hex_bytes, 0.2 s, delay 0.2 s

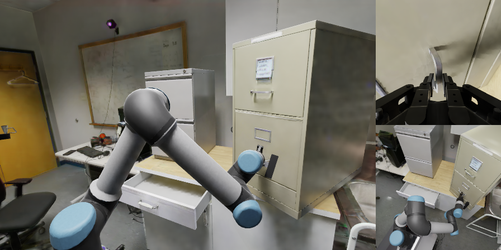R 310 365 797, 42 36 84, -35 91 -21, 15. Camera 591, -1 22 97, 100 5 0

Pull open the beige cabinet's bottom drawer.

7F38147EB800800800E7F
